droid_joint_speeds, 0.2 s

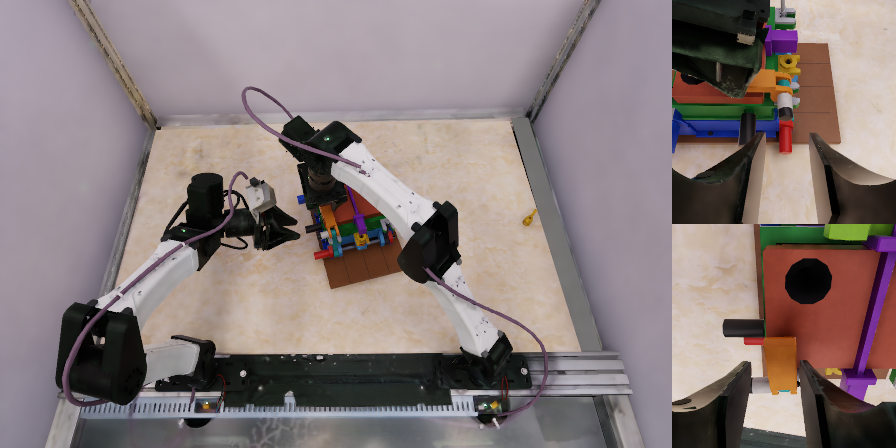R joints 47 135 144 -84 10 30, 339 32 155, 30 9 -95, 25 -97 -1, 35. L joints -13 71 41 0 60 25, 270 96 180, 22 -94 -25, -97 -24 6, 32. Camera -159 -17 945, 49 3 -87, 0 -100 -3

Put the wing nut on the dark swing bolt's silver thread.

[0.00, -0.01, -0.03, 0.02, 0.00, 0.00, 0.58, 0.00, 0.00, 0.00, 0.00, 0.00, 0.00, 0.62]
